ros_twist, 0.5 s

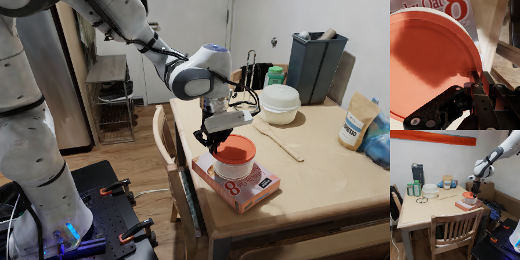R 481 -78 147, 2 -1 -100, -98 20 -3, 9. Camera 70 -615 688, 44 70 -56, 85 -53 0

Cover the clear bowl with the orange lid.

twist: {linear: {x: -0.005, y: -0.006, z: -0.013}, angular: {x: 0.00, y: 0.00, z: -0.01}}
gripper: {position: 0.000}
